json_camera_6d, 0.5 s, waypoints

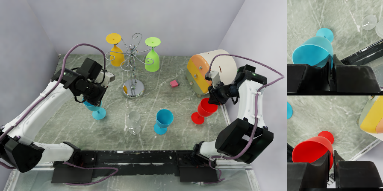R 339 25 779, -42 13 90, 67 -62 41, 5. L -212 35 728, 18 23 96, 84 47 -27, 4. Camera 854, 4 -52 -86
{"right": {"position": [0.339, 0.025, 0.779], "rotation": [-0.612, -0.771, -0.174, 0.668, -0.622, 0.409], "gripper": 0.005}, "left": {"position": [-0.212, 0.035, 0.728], "rotation": [0.508, -0.854, 0.115, 0.843, 0.465, -0.269], "gripper": 0.004}}

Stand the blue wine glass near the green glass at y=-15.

{"right": {"position": [0.339, 0.024, 0.779], "rotation": [-0.607, -0.775, -0.174, 0.669, -0.617, 0.414], "gripper": 0.000}, "left": {"position": [-0.180, 0.084, 0.715], "rotation": [0.480, -0.868, 0.125, 0.864, 0.444, -0.238], "gripper": 0.000}}
